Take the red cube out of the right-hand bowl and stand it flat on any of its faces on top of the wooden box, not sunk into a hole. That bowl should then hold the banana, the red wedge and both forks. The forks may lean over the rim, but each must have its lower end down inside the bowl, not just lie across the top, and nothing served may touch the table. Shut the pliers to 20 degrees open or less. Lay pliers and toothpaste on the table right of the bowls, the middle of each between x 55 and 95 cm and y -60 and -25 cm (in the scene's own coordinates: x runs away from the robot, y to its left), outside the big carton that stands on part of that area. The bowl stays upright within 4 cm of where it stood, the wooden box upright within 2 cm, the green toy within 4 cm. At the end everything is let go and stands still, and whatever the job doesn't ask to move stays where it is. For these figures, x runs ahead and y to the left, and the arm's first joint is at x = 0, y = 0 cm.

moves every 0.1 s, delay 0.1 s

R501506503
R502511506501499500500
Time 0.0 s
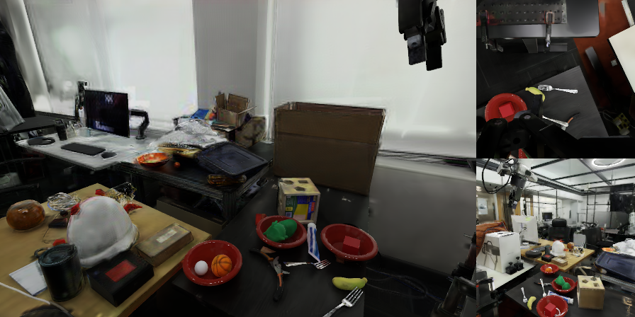C520 R580498360512595470422491438089e663420304

R504527514502498501500
R507541522504496502500
R512558532505494502500
R515570538506493502500
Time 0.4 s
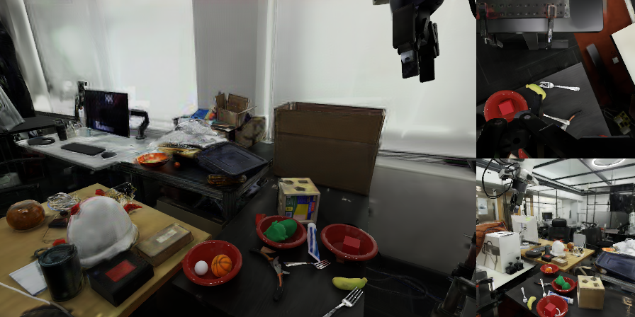C520 R581508364511596473423491437089e662420306

R517576541506492502500
R517579542506491502500
R517579541506491502500
R516578541507491503500
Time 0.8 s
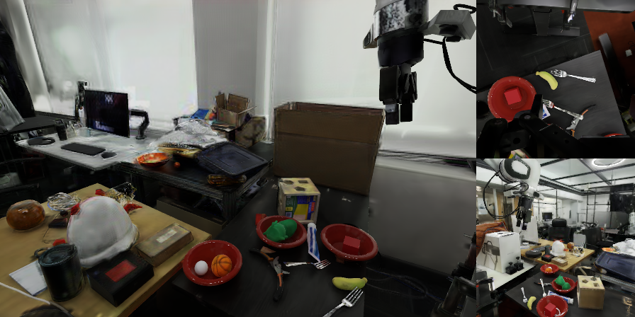C520 R584531376510597479427493432089e657420312

R516577542507491503500
R516576542506491503500
R516577542506491502500
R515577543506491502500
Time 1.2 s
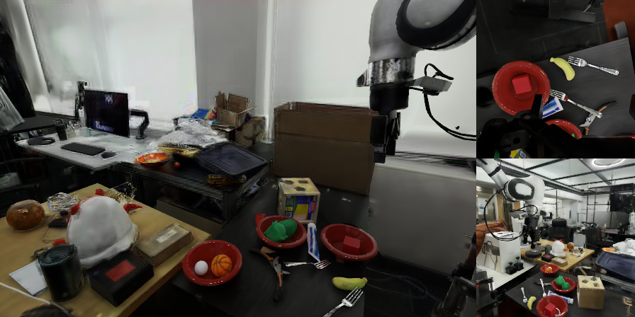C520 R589554388507599486432494427089e648421323

R514579543506490502500
R514579543506490503500
R514580544506490503500
R514580544505491503500
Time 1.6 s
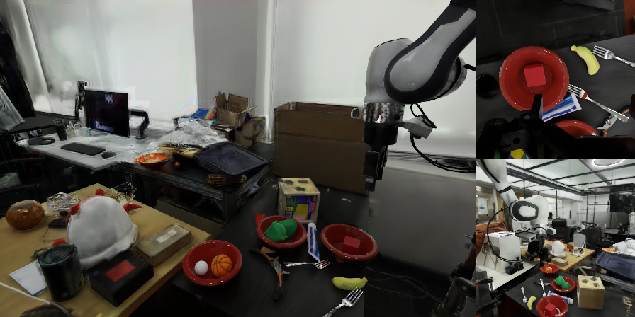C520 R593577399504600493438497421089e637427338

R511574542505492503500
R508569541504492503500
R504558536503494503500
R501549531503495503500
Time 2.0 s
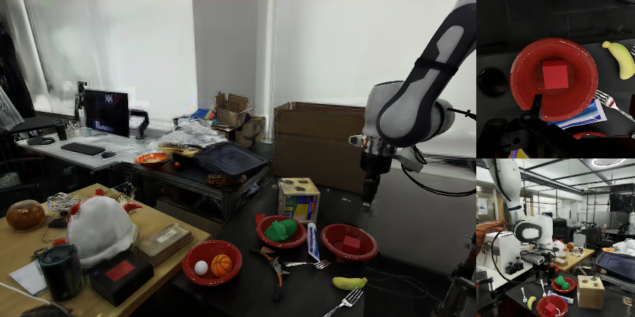C520 R598597409503600498444500417089e629437354

R498535524502496503500
R496524518502497503500
R495512513501498502500
R495505509
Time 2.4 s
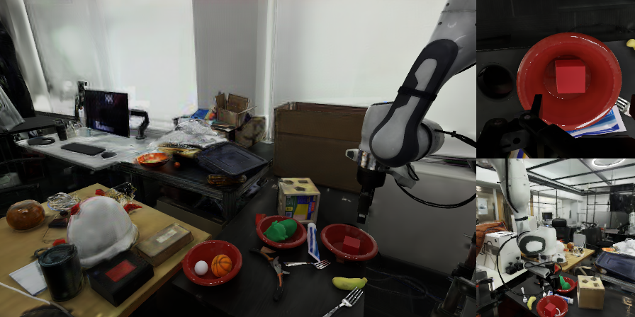C520 R598607413502600499446500416089e626444362

R495501507
R496499506
R497499505
R497500504
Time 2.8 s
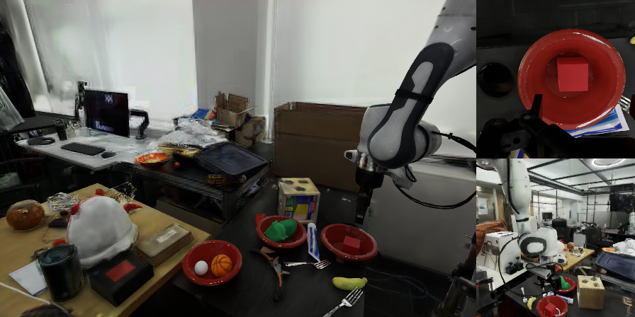C520 R598607414502600500446501416089e625445363

R498500503
R499500502
hold
hold
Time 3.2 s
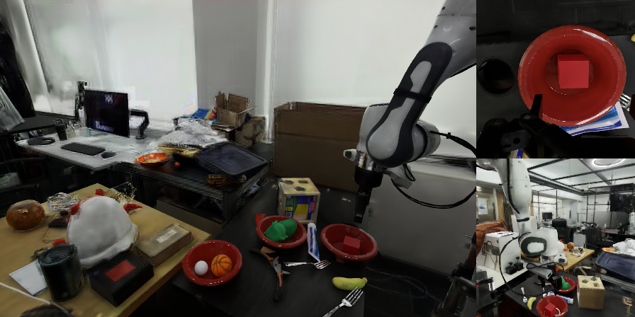C520 R597607415501600500447500415089e626445364

hold
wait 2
R499507500500499500495
R499515501500499500495
R498532501500498500485
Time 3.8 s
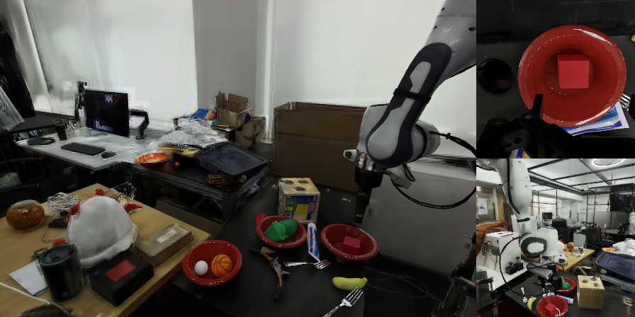C520 R597608415501600500447500415084e625447365

R497547502500498500489
R497553502500498500489
R497554503
R497550504
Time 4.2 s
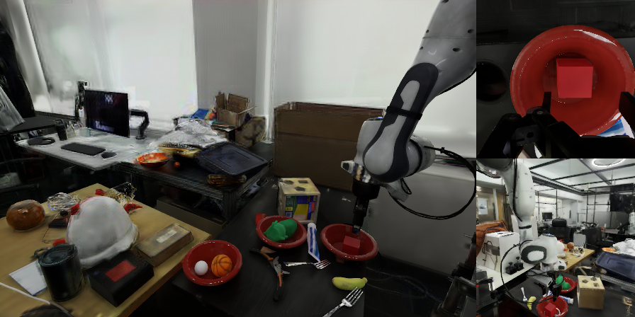C520 R597620414501600499449500414070e622456371

R497546505
R498536505
R498528505
R498520504
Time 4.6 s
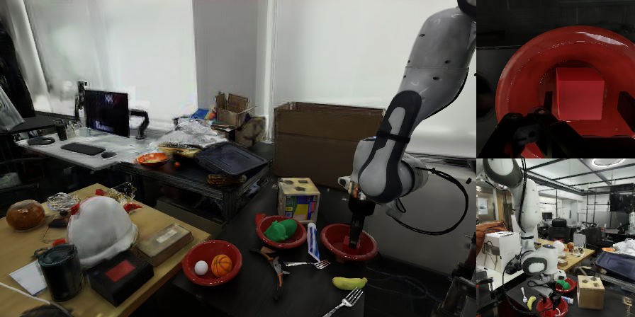C520 R597632414501600499449500414070e619466376

R498514504
R498508503
R499504502
R500501502
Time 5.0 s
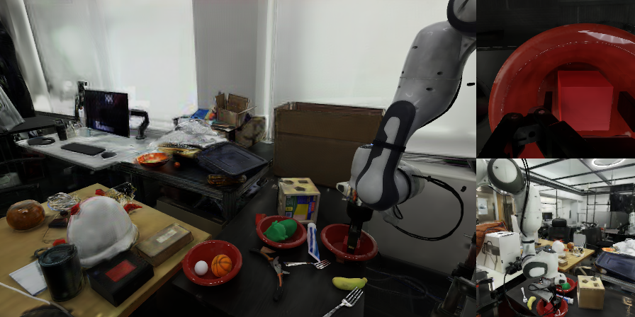C520 R596636415501600499449500414070e618470377

hold
R500500501501499500460
R500500501500499500460
R500500500500499500460
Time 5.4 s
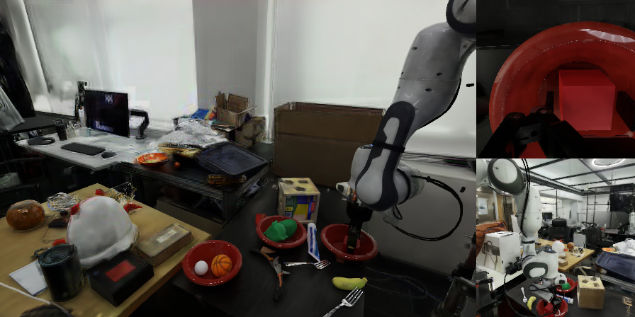C520 R596636415500600500449500414057e618470378

R500500500500499500460
R500500500500499500460
R500500500500499500460
R500500500500499500460
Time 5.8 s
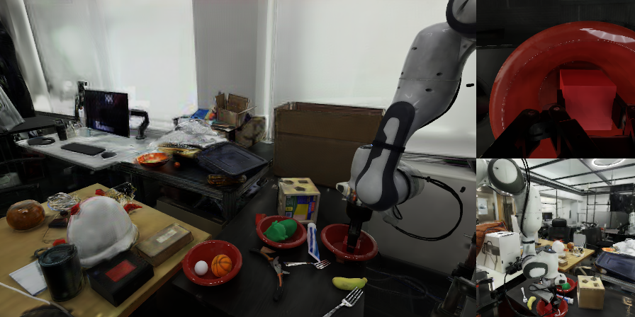C520 R596636415500600500449500414048e618470378

hold
hold
hold
hold
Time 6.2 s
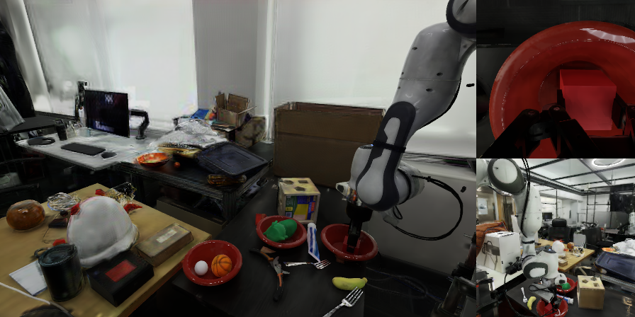C520 R596636416500600500450500413048e618470378

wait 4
R500494499
R500487499
R500471499
R500454499
R501431498
R503413495
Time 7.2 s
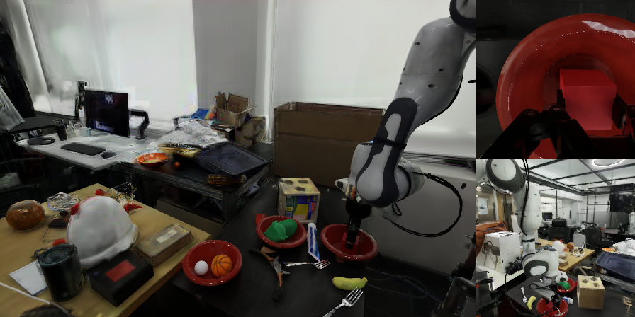C520 R595630418499600502450501413048e620464375

R497407507
R491408518497499498490
R483420534497497498490
R478432545498496498490
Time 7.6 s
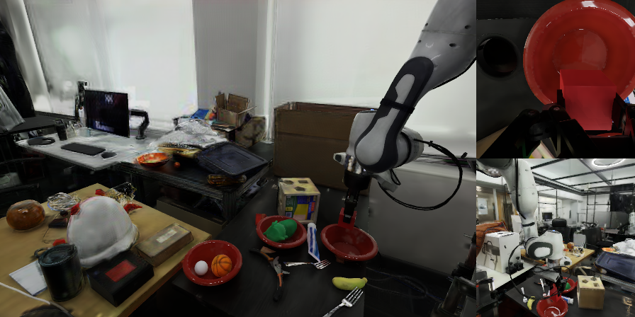C520 R590606425499600502451501413048e624451368

R472447556498495498490
R468459562498495498490
R464472568497494499490
R461484572497494499490
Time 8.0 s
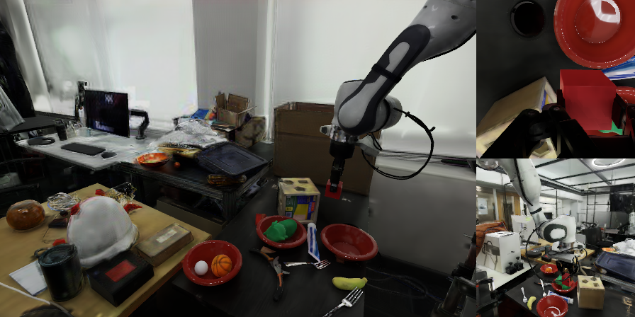C520 R582590443499600502454502411048e626448367

R459498572497494499490
R459508570497494499490
R464522556497495499490
R470532544497495499490
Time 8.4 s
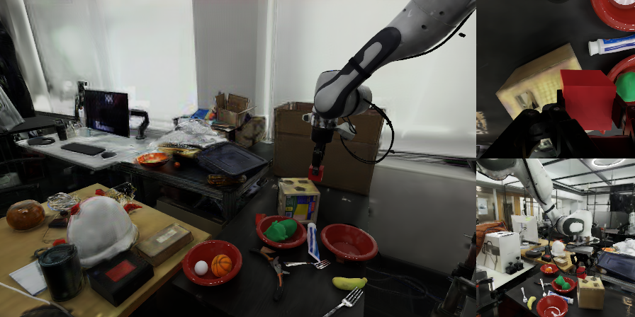C520 R572588463499600502458502409048e623459373

R479537526497496499490
R485537514498497499490
R490528506498498499490
R491519502
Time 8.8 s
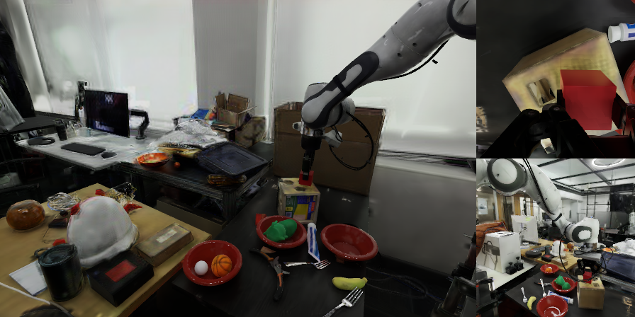C520 R569600469500600501460501409048e620472379

R491508501
R492501501
R493499499499498500523
R494499498498498500523
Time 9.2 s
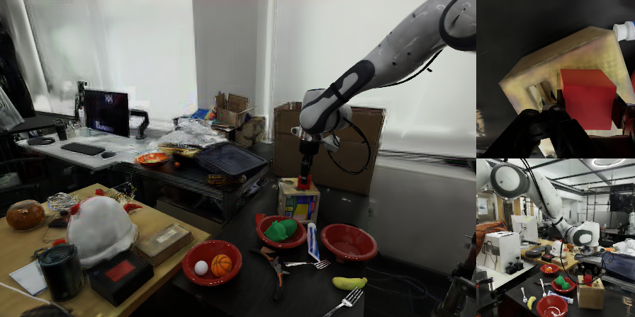C520 R568602470500600501460501409048e619475380

R494499497498498500523
R494499497498498500515
R495499496498498499506
R496499496
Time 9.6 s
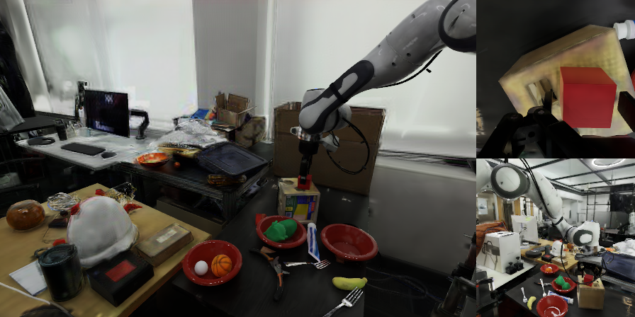C520 R567602470500600501461500408069e619476380

R498500498
hold
hold
hold
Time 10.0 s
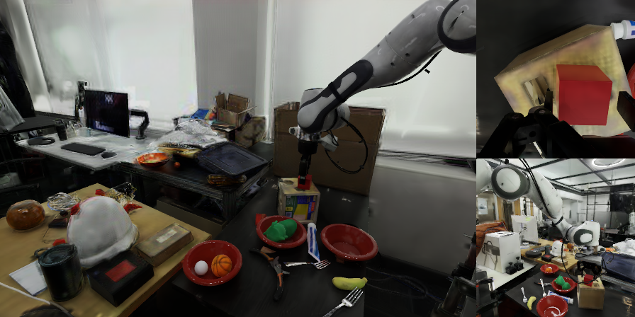C520 R566602470500600499462500408069e618476380

hold
hold
hold
hold
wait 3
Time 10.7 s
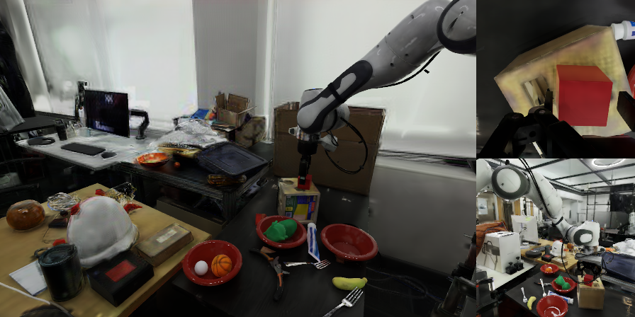C520 R567602470501600500462500408069e618476380

hold
R500492499
R500485499
R499468493500499501500
R499452487500497500500
R496461458499491500487
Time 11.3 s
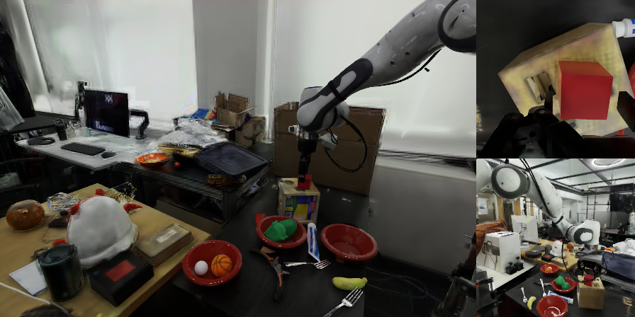C520 R566597471500600501462501407069e618473379

R494476429499485500487
R493498406498477500488
R493512397500471500500
R495519396501469500500
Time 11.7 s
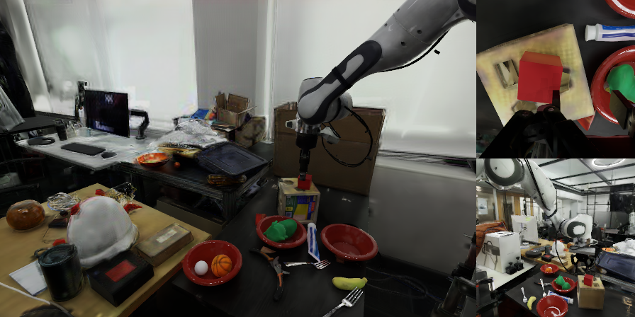C520 R561595452501600498480499402055e618463373

R497520398501469501500
R498520401501469502500
R497519404501468502500
R497519412502471502500
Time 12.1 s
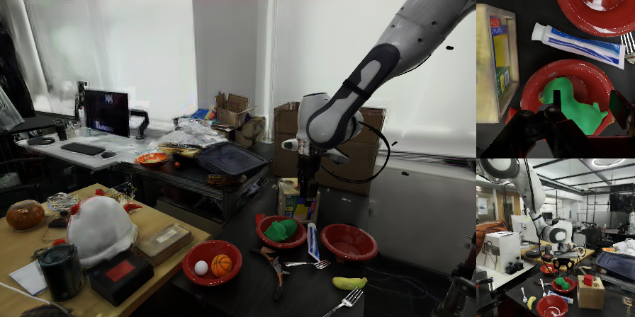C520 R558605424502600498512498401055e615457368

R496518419502474503500
R497515433502479503500
R498512444501482503500
R499506461501487503500
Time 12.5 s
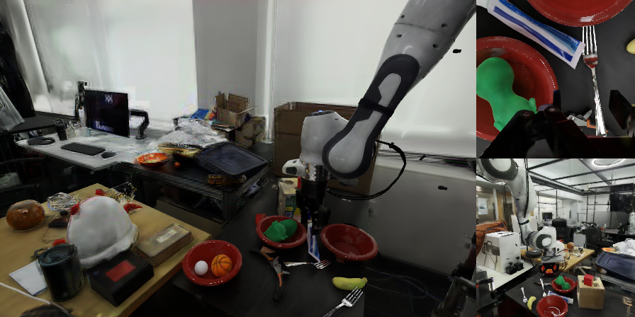C520 R556613402503600499534498406055e611456364

R500503474501491503500
R500499485502494503500
R500497492502496503500
R500496495502497503500
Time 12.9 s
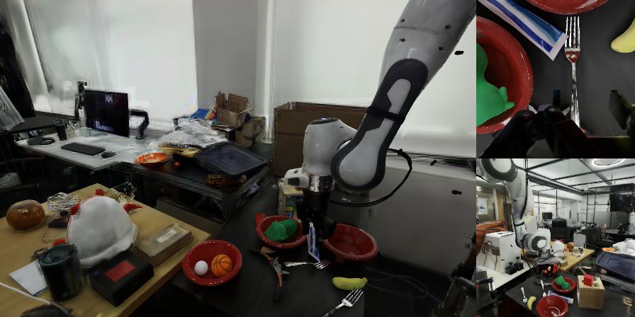C520 R556614397503600499541498409055e610456362

R500495496501498503500
R500495496501499503500
R500495496501499503500
R501496496501499503500
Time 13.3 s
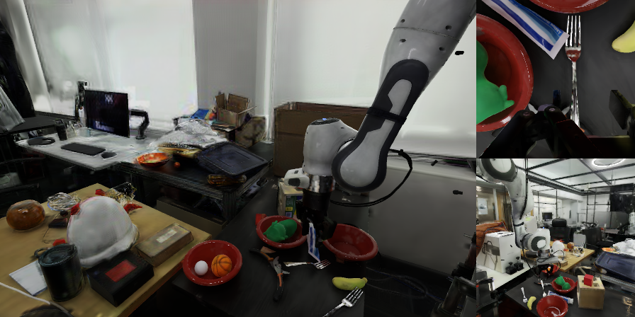C520 R555615397502600499541499409055e610456362

R502495496
R503495498
R502495500
R501496501
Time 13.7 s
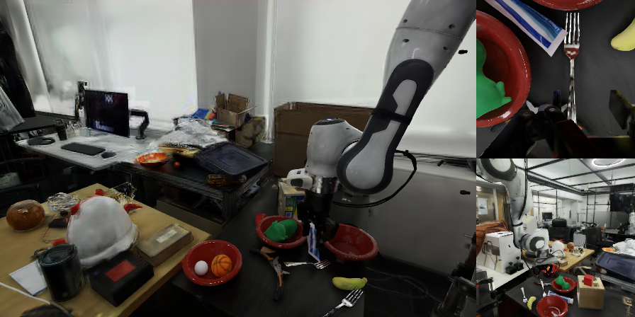C520 R556614396500600500542500409055e610455362

hold
hold
R499502499
R499502499
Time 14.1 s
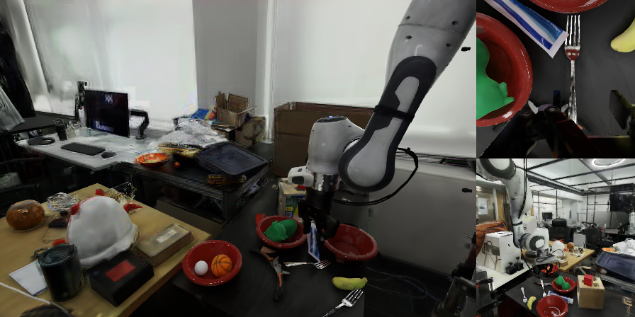C520 R556613396500600500542500409055e611454362

R499502499
R499502499
R499502499
R499502500
R500502500
R500502500
R500502500
R500502500
R500502500
R500502500
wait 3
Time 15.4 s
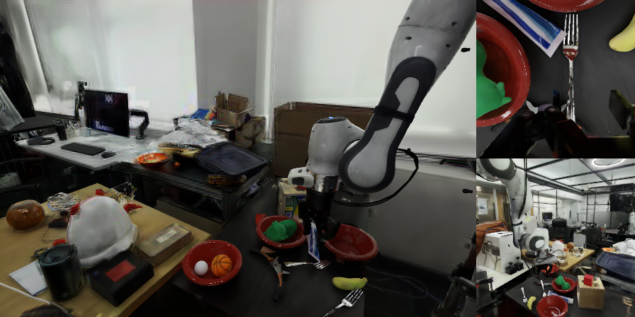C520 R556613396500600500542500409055e611455362

R498500502
R498500502
R497506501500500500494
R496511501500500500494
R495524500500501500482
R493534500500502500486
R492540501501502500489
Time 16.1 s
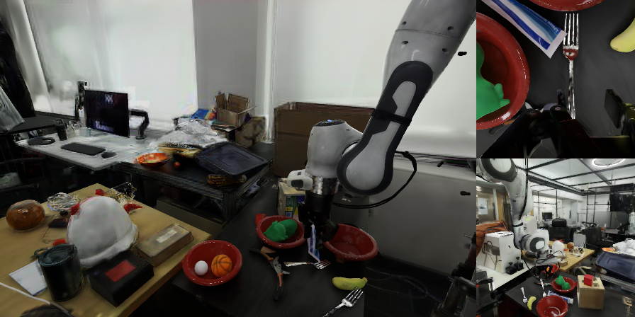C520 R556617395501600499542499409036e609458363

R492543502
R493541503
R494538504
R494530505
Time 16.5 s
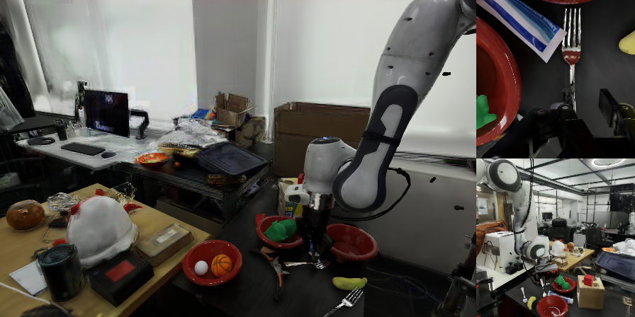C520 R555629394501600498542498409034e605466366

R495523506503502500500
R495516506503502500500
R496512505503502500500
R496508505503502500500
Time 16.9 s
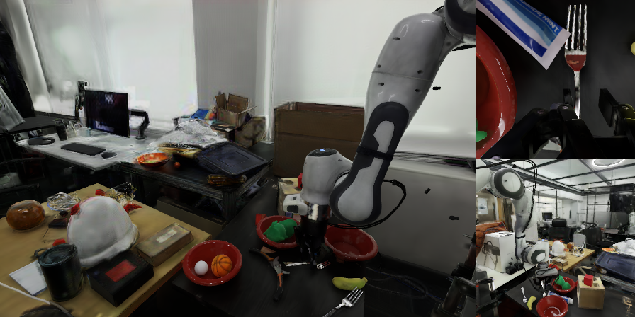C520 R555635395501600498542498409034e603472367

R497505504502502501500
R497503504502502501500
R498501504502502501500
R498501503502502500465
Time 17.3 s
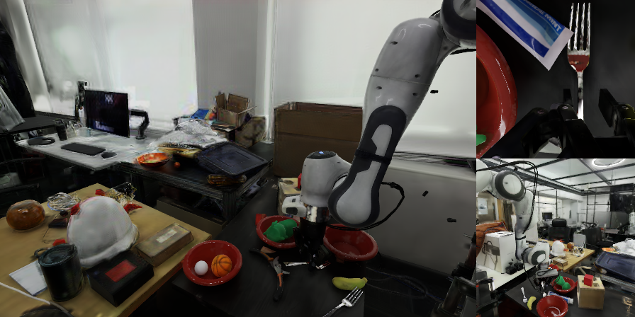C520 R554636395501600498542498409034e603473368

R498501503502502500465
R499501502502502500469
R499501501502501500478
R500501500501500500488
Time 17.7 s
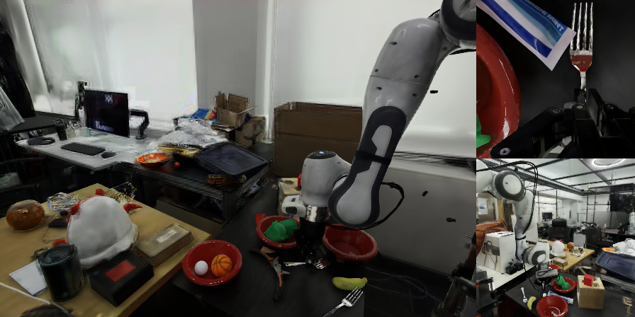C520 R554636396500600499541499409006e602473367

R500500500501500500494
R500500500500500500495
R501500500500500500495
hold
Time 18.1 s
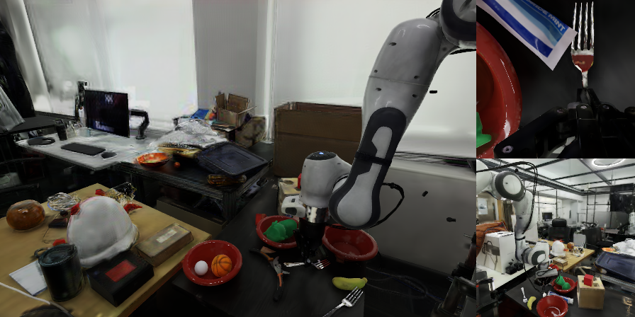C520 R554636396500600500541500409005e601474366

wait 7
R497499496
R494498493
R488496488
R483494483
R483494483
R485493486
R490493492
